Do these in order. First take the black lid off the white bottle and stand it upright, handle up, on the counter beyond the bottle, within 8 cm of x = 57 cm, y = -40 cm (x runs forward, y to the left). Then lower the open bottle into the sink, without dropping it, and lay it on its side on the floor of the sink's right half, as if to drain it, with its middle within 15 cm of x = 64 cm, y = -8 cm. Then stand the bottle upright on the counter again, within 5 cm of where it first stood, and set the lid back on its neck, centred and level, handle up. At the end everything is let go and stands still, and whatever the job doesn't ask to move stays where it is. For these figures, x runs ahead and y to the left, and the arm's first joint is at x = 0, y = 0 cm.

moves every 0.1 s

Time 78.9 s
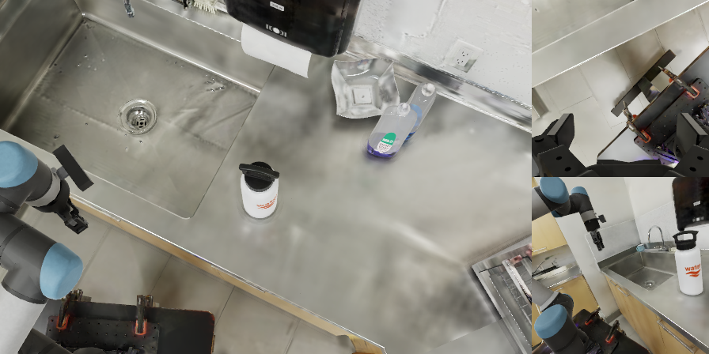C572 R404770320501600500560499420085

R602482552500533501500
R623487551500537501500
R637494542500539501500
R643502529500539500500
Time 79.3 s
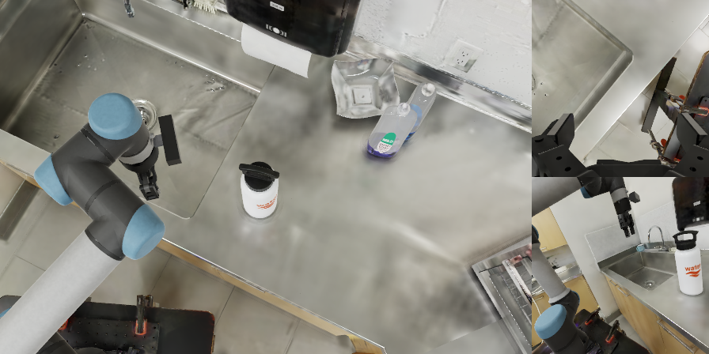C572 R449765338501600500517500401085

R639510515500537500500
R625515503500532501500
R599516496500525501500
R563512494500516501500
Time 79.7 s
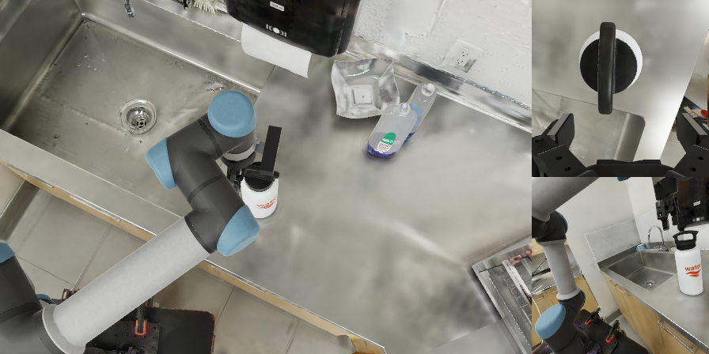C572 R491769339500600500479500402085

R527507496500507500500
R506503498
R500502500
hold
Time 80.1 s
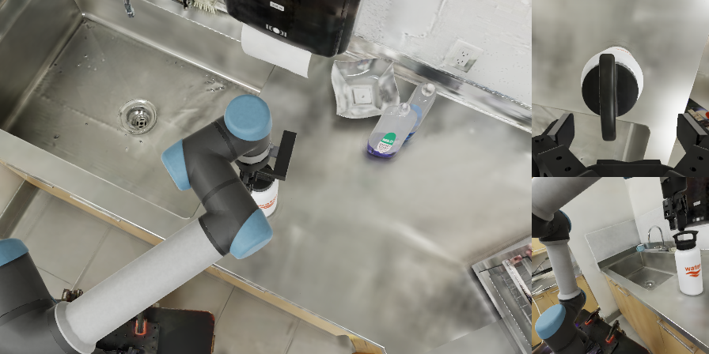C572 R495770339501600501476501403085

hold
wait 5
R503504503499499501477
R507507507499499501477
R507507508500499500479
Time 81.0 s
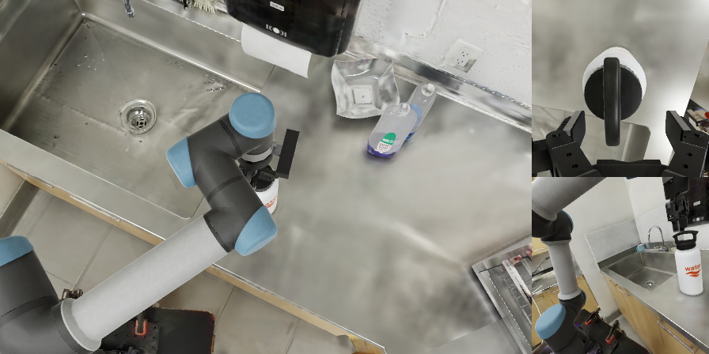C572 R497772340500600500476500403064

R506508508500499500468
R505510507500498500473
R505510506500498500475
R503508503501499499488
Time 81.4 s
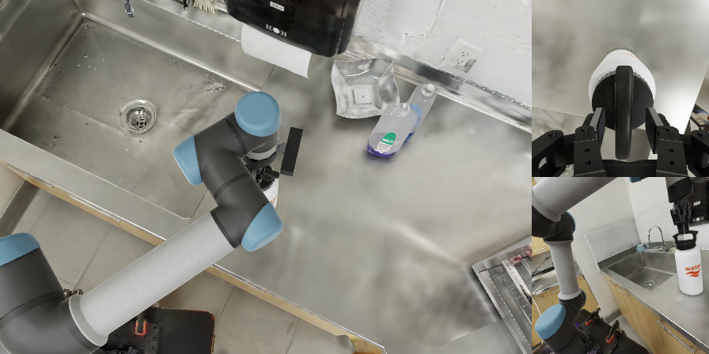C572 R499775342500600500478500402035

R501507502
R500507501
R500504501
hold
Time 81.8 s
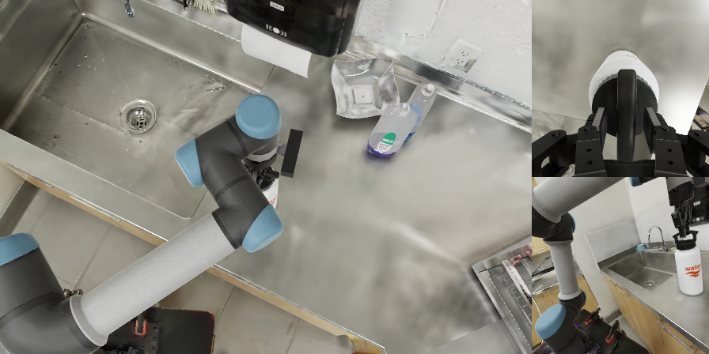C572 R499778342500600500478500402032

hold
hold
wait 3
R499499500500500500468
R499499500500500500468
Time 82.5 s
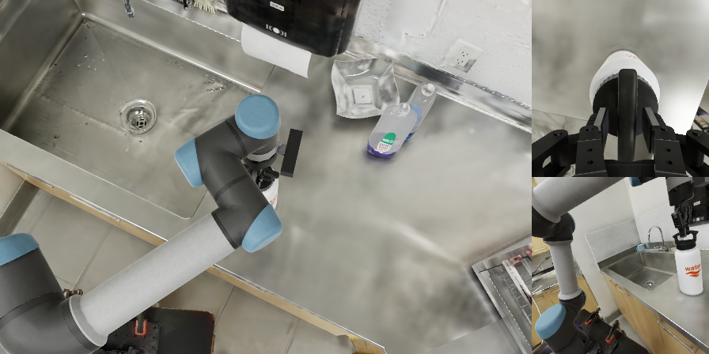C572 R499778342500600500478500402022

R500499500500500500470
R500499500500500500486
R500489500500500500486
R500478500500500500486
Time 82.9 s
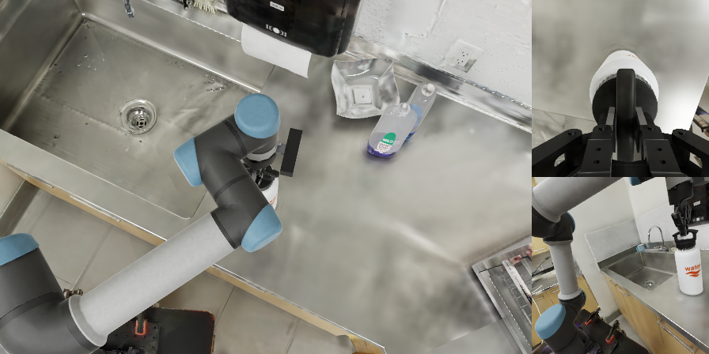C572 R499776342500600500478500402014

R499466511
R499463522
R497463539
R497465548
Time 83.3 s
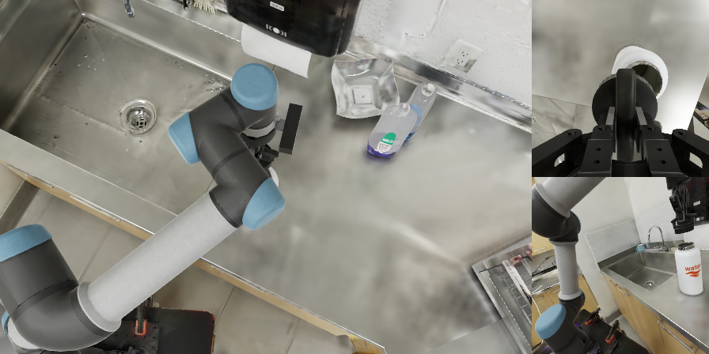C572 R498762351500600501478501402014

R496472547
R498478538
R499490520
R501498509
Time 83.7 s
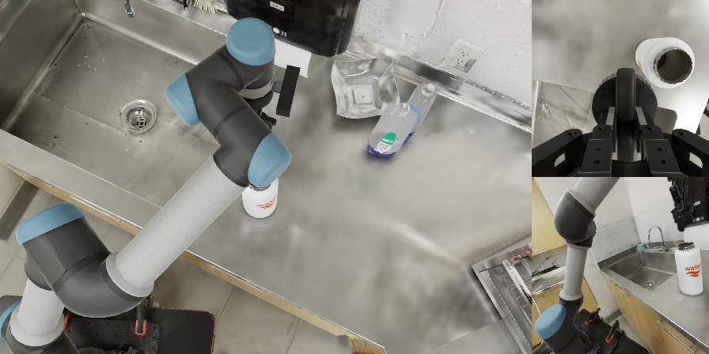C572 R496754363500600501478501402014

R501503501
R501502501
R501503501
R501503501
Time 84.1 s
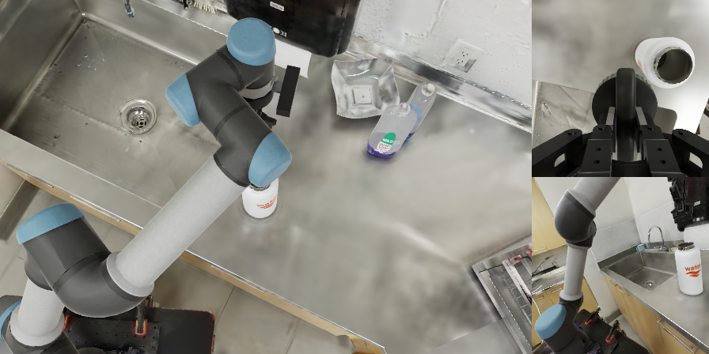C572 R496754363500600500478500402014

R501502501
hold
hold
R502506502
R506521510
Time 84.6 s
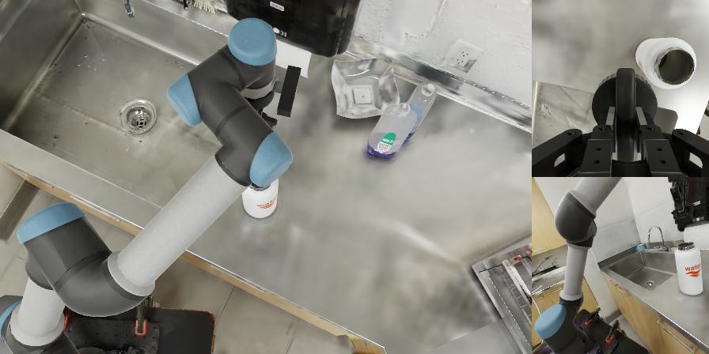C572 R497756364500600500478500402014

R510543519
R513565527
R511584530
R507597530
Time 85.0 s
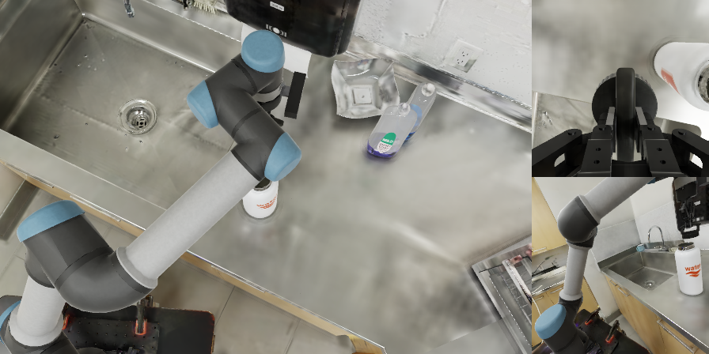C572 R501780374500600500478500402014

R500604525
R493604519
R487598512
R484585506
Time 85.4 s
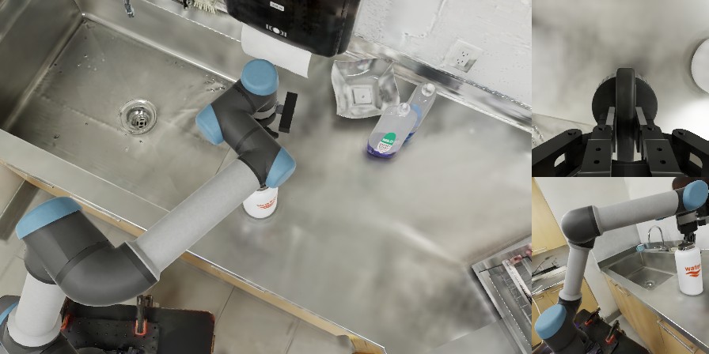C572 R498817380500600500478500402014

R485566502
R489541500
R495519499
R498506499
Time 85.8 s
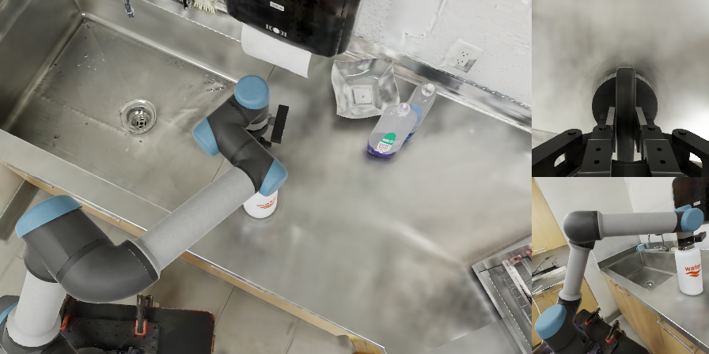C572 R495830381500600500478500402014

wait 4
R500503500
R500506500
R500506500
R500505500
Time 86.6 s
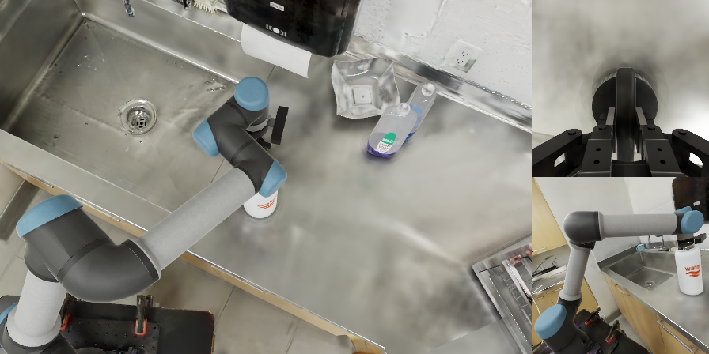C572 R495832381500600500478500402014

R500502500500500500533
R500501500500500500533
R500487499500499500540
R500473499500499499534
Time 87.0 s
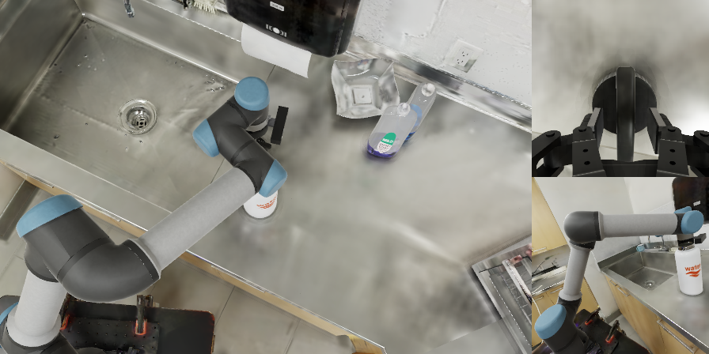C572 R495831380500600500478500402044

R501458500501496492540
R502451501503493485534
R502449501504491480524
R502451500504490480511
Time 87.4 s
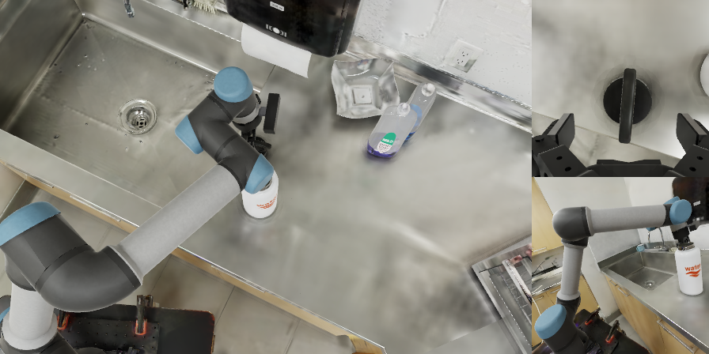C572 R495815381517598504487506401084

R501455500503490481500
R501455500503490481500
R500457501503491481500
R500457500504491480500
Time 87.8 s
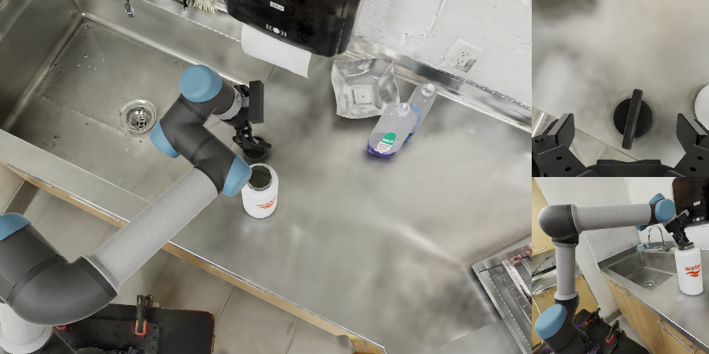C572 R496801381540591511501511401085

R500458497504490481500
R500459494504490481500
R499461490503490481500
R498463486503491480500
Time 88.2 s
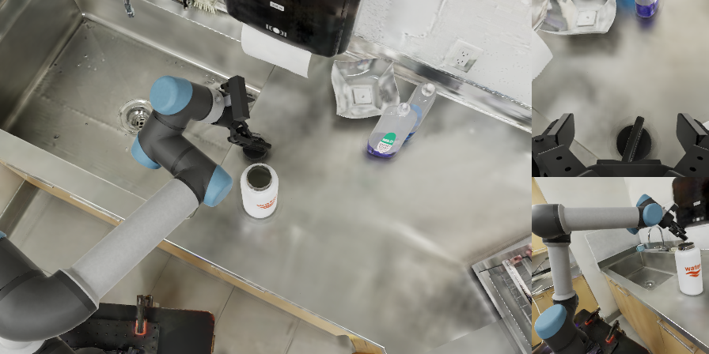C572 R496788379558579520517513402085

R497466481503491480500
R497469478504491481500
R497472475503490481500
R498473473503490481500
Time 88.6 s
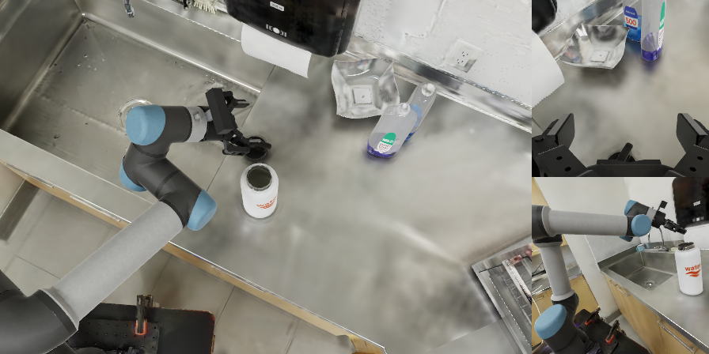C572 R496778371572562531531511406085

R497475472503490481500
R497476472504491481500
R497478475503492483500
R498480478503493485500
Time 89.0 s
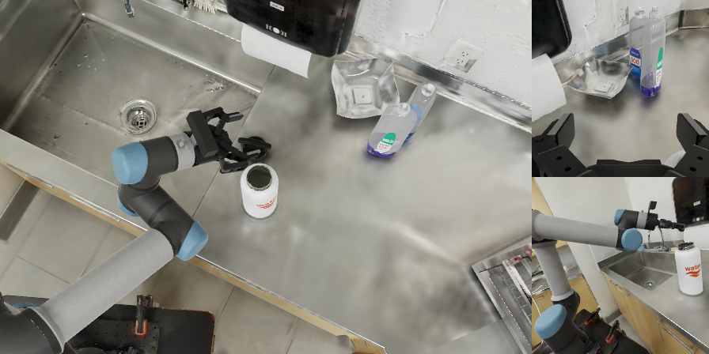C572 R495771362580543542544506410085

R499487487502496491500
R500493494501498496500
R500497499
R500497499
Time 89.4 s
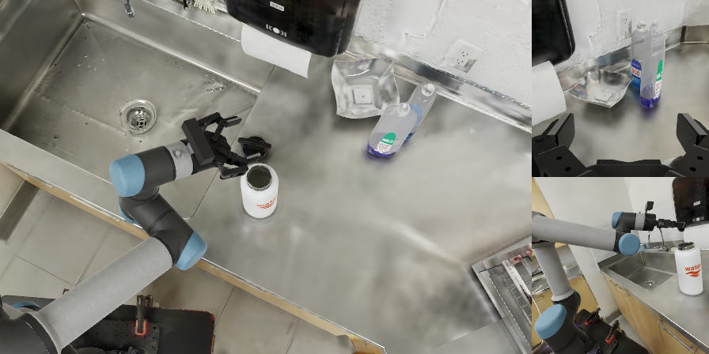C572 R494769360581538544546505412085

R500496499
R500496499
R500497499
R500498500
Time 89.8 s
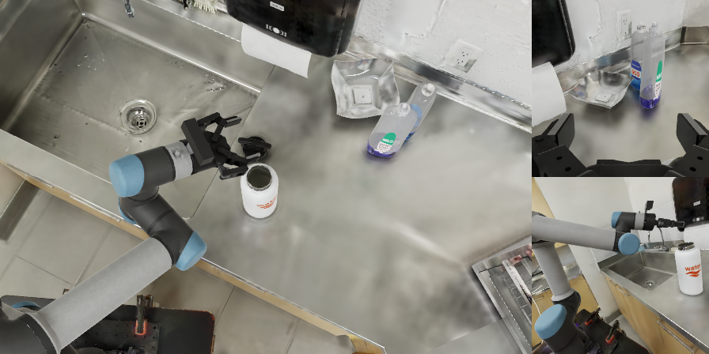C572 R494769359581538544546505412085

hold
hold
R501503494500499499500
R501511479501498496500
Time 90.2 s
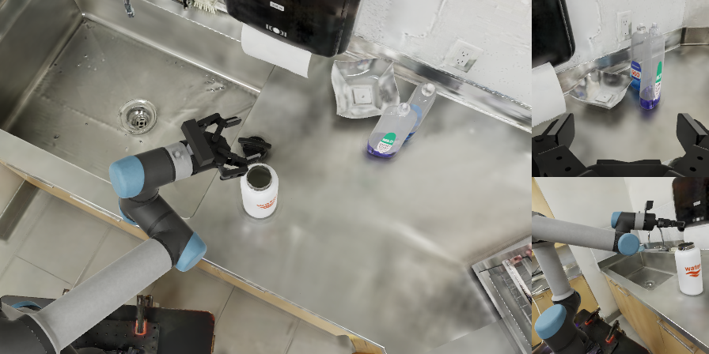C572 R495769358581537545547504412085

R500521460502496493500
R496525448502496491500
R491522449501496491500
R490514463500497493500
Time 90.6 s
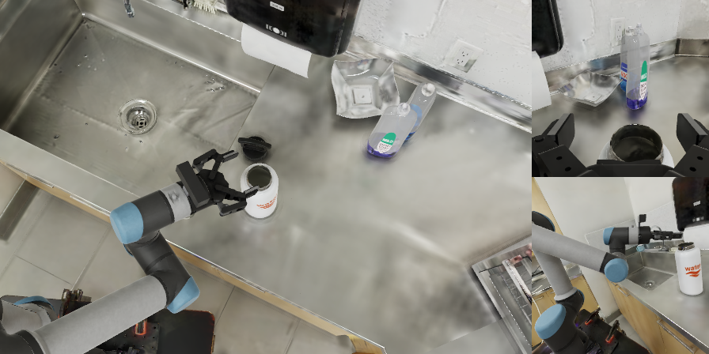C572 R493777341582528550552501414085

R494507482500498496500
R499502495
hold
hold
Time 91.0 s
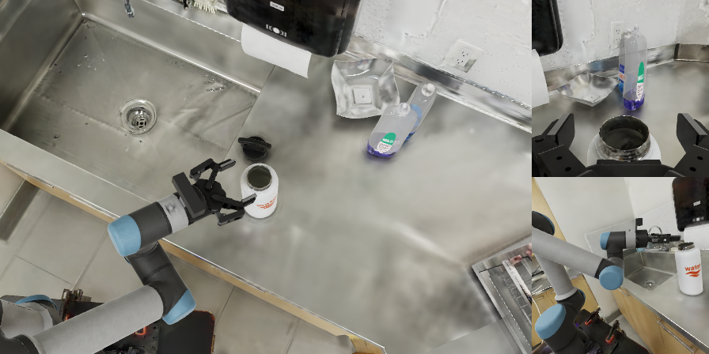C572 R492778338582526551553500415085

hold
R510513506
R528537517
R534548521
R522533514
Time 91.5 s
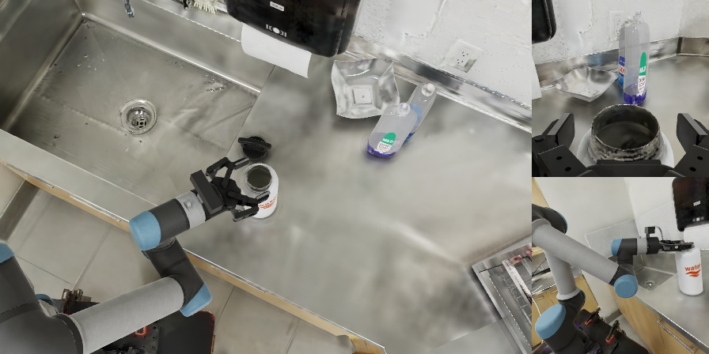C572 R500789343582526551553500415085

R507510504
hold
hold
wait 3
R500499500500500500460
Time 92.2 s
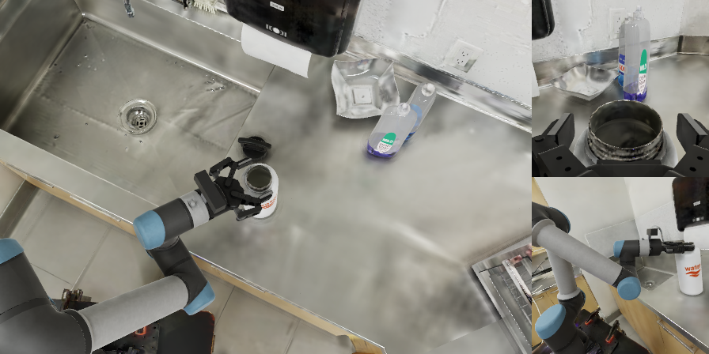C572 R501791344582526551553500415083

R500499500500500500460
R500499500500500500460
R500499500500500500460
R500500500500500500460
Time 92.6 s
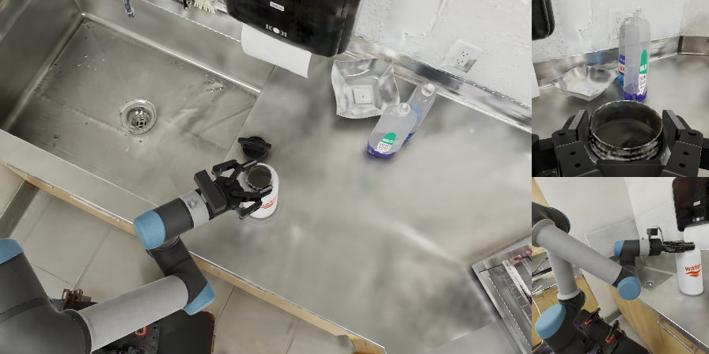C572 R501790344582526551553500415060

R500500500500500500460
R499490501500500500460
R498479501
R483468508500496500490
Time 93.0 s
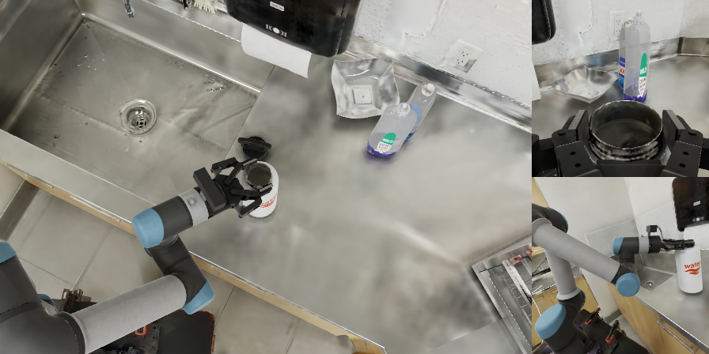C572 R501786344582526551553500415060

R469464515501491500490
R457463521501488500490
R455464522501488500490
R454466522500488499490
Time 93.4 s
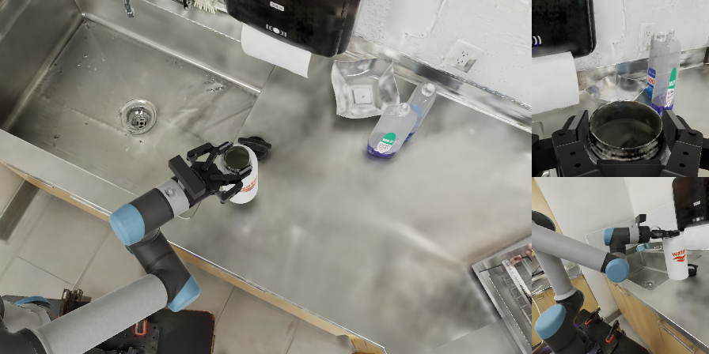C572 R486774351574526562564500423060

R454466522500487499490
R459469520500489499490
R464472518500490500490
R479483510500495500490
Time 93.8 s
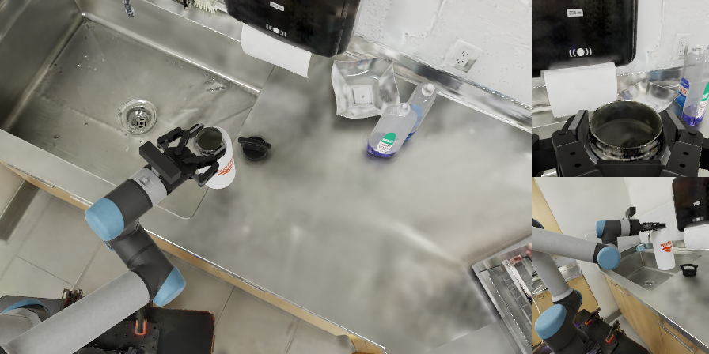C572 R473764358565527571574500432060

R490491504
R498497500
R498497501
R499497501
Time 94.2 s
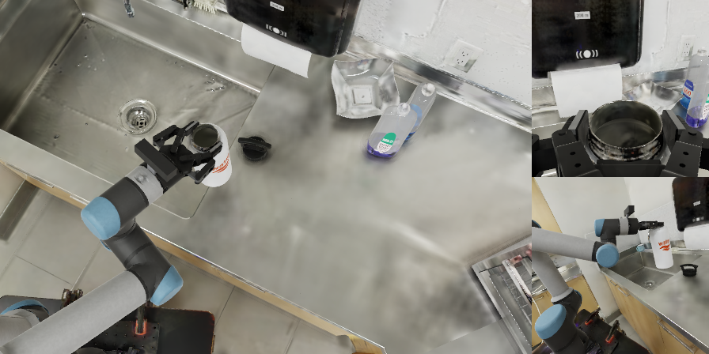C572 R471763358565527571574500433060

R499498501
hold
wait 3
R500506506499499501490
R500523524495497506490
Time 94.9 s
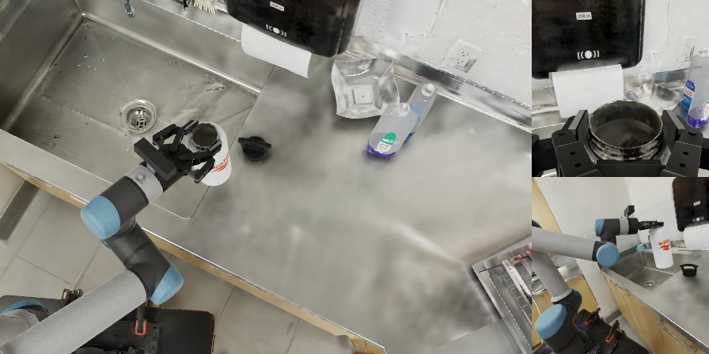C572 R471764360564528572575500433060

R497551548489494512490
R489579570483492518490
R476604583478490521490
R461623587473489522490
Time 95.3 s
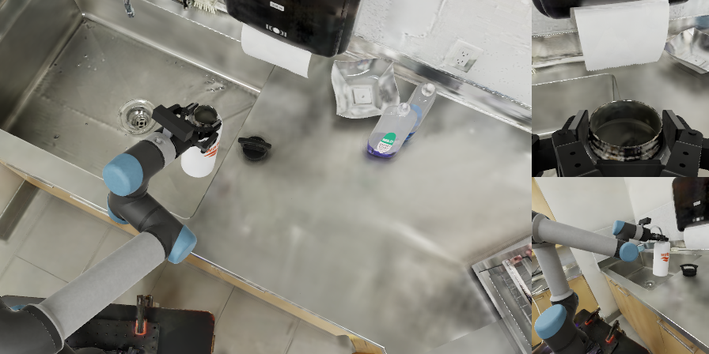C572 R466792385547555568581503441060

R470585555481493514490
R460590549480493513490
R448602547477492514490
R453590540480493512490
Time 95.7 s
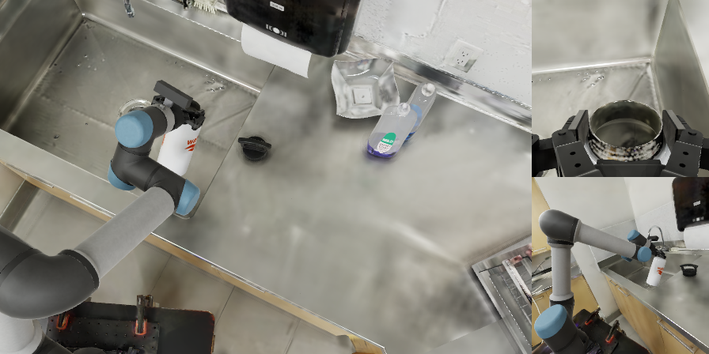C572 R449828405529580553586503449060

R452582527481493509490
R449581521481493508490
R439593522478492509490
R460560510485495505490
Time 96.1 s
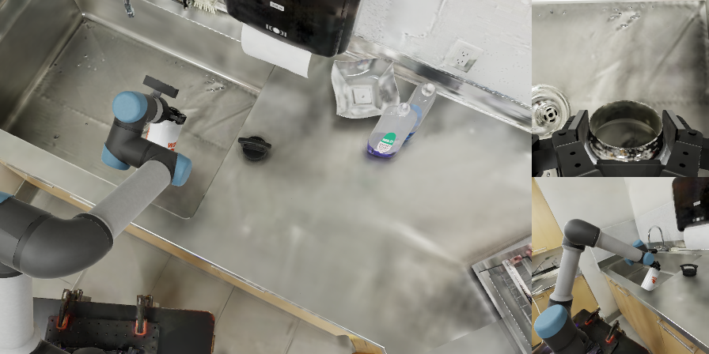C572 R431855413516592535590501456060

R482529502493498502490
R496510499
R499505498
R500505498
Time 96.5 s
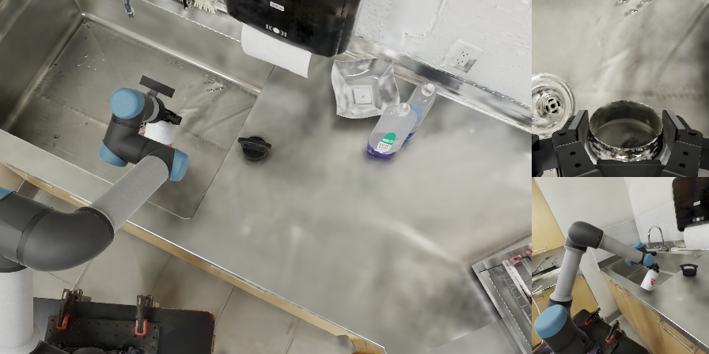C572 R429859414515593533590500457060

R500505498
R500505498
R500504498
R500503499
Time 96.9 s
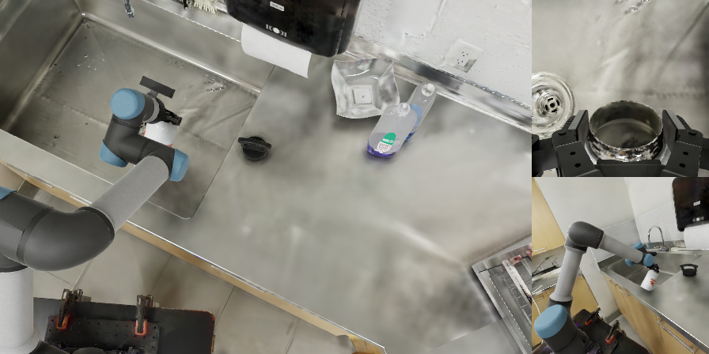C572 R429860414515593532590500457060

R500502499
hold
hold
hold
R501503501499500501490
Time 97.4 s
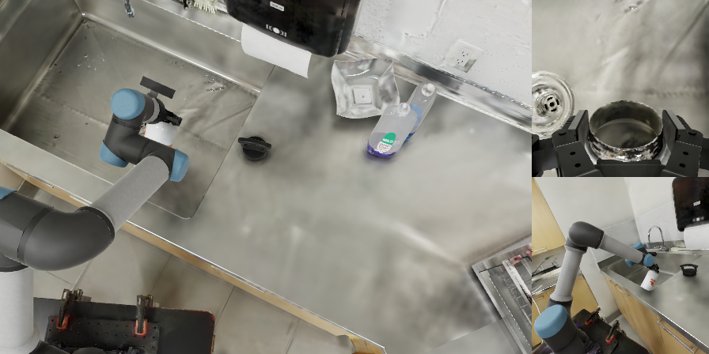C572 R429860414515594532590500457060

R502511505496500502490
R505522511492500504490
R507532516487500505490
R507539517484500507490
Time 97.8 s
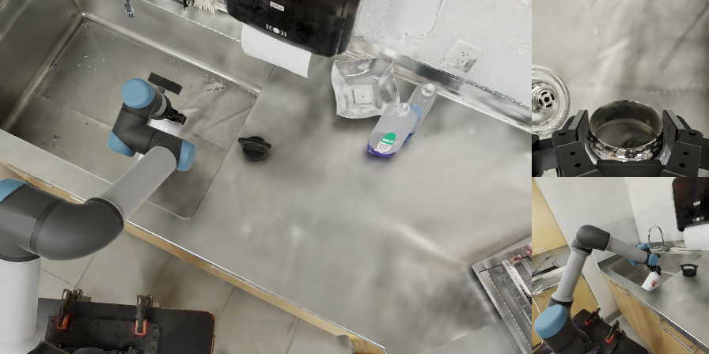C572 R430869417510597520590500457060

R507544516482500508490
R505546513482500509490
R504546509481500509490
R502543504482500509490
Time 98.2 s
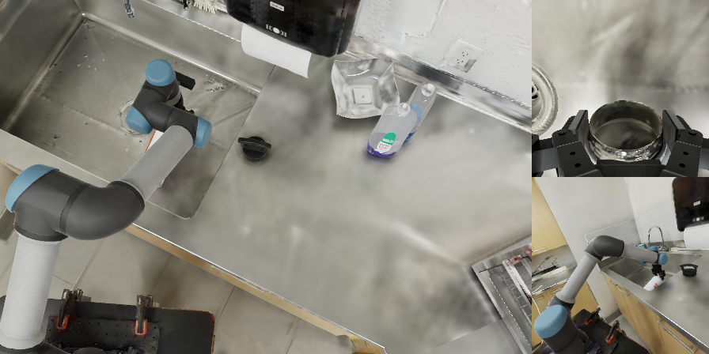C572 R432886421499600496590500457060

R500538500483500509490
R499531497486500507490
R499523496488500506490
R499514497493500503490
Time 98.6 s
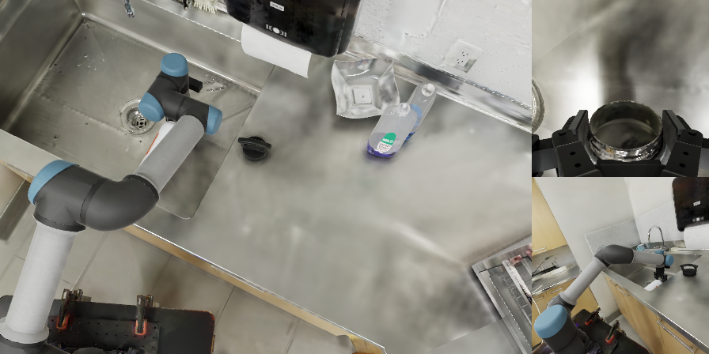C572 R432896420490597479590500457060

R500507499497500502490
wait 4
R500501500
R500502500
R500502500
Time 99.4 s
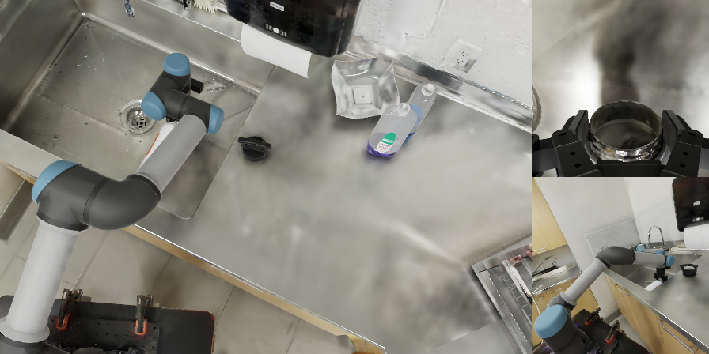C572 R432898420489597478590500457060

R500503500
R500503500
R500503500500500500524
R500501500500500500524
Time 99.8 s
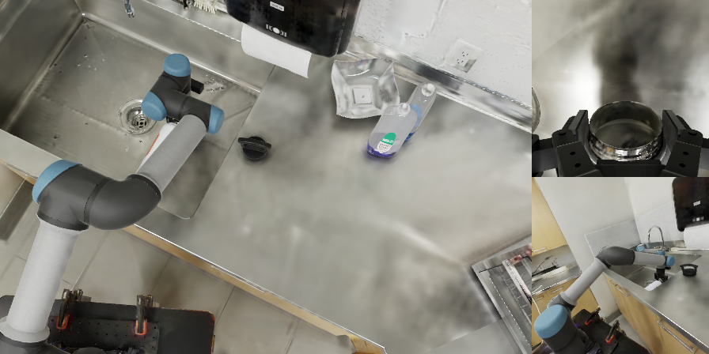C572 R432898420489597478590500457064

R500501500500500500524
R500500500500500500518
hold
hold
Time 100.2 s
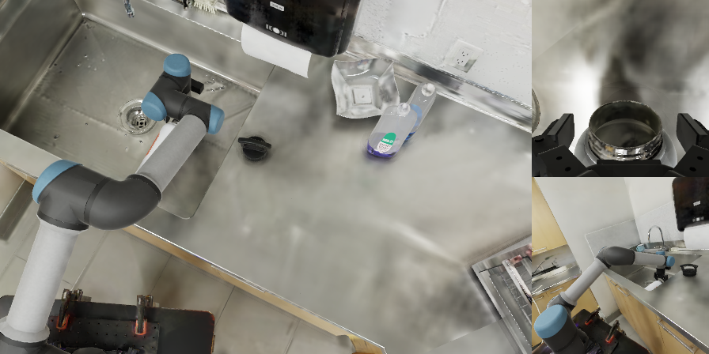C572 R432899420489597478590500457085

hold
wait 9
R500500500500500500460
R500500500500500500460
R500500500500500500460
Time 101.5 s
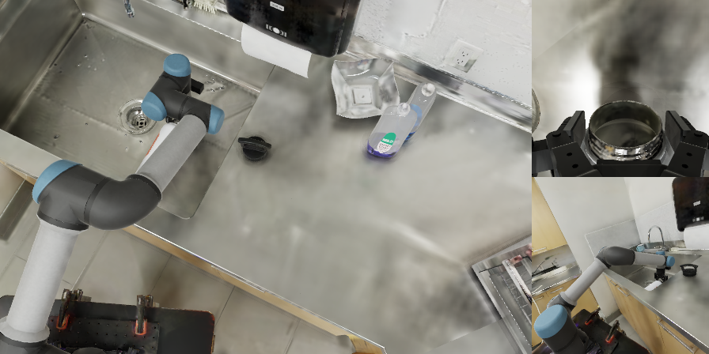C572 R432899420489597478590500457063

R500500500500500500460
R500500500500500500460
R500499500500500500460
R501481503505500497460
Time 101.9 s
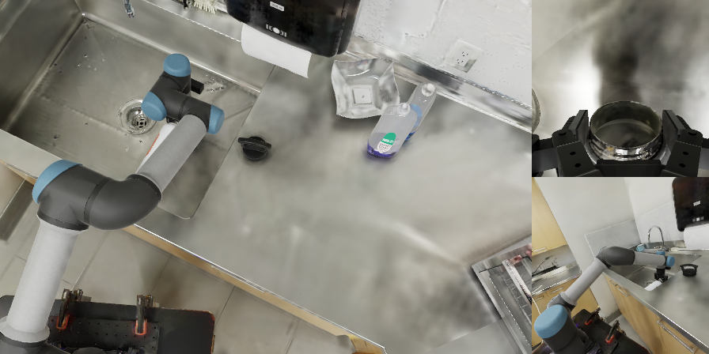C572 R432898420489597478590500457060

R502462506511500495490
R502444506517500492490
R501438505520500491490
R499440500521500490490
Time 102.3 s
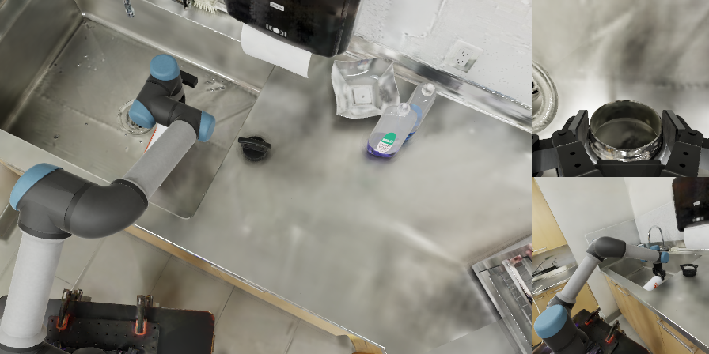C572 R432881421498600498590501457060

R498444497521500490490
R496451492521500490490
R494454490521500490490
R492460487521500490490
